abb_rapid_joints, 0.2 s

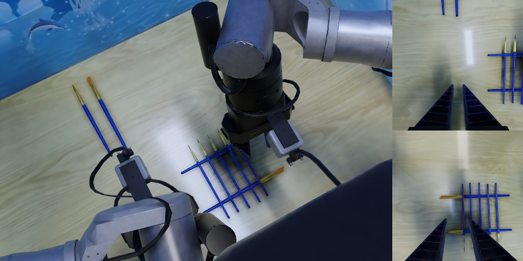R joints -58 -46 57 -88 -82 96 142, 281 -173 81, -44 0 -90, 0 100 0, 39. L joints -62 34 -81 -123 36 93 -14, 269 41 76, 34 -1 -94, 0 -100 1, 18. Camera 149 30 874, 26 -14 -95, -48 -88 0
T_ROB_R: MoveAbsJ [-58.2,-45.8,57.5,-87.7,-81.9,96.3,141.6], vmax, fine, tool0;
T_ROB_R: g_MoveTo 39.1;
T_ROB_L: MoveAbsJ [-62.3,33.9,-81.2,-123.1,36.4,93.0,-14.4], vmax, fine, tool0;
T_ROB_L: g_MoveTo 17.7;

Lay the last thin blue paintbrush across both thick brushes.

T_ROB_R: MoveAbsJ [-60.2,-49.9,58.0,-90.8,-85.8,96.7,141.9], vmax, fine, tool0;
T_ROB_R: g_MoveTo 40.4;
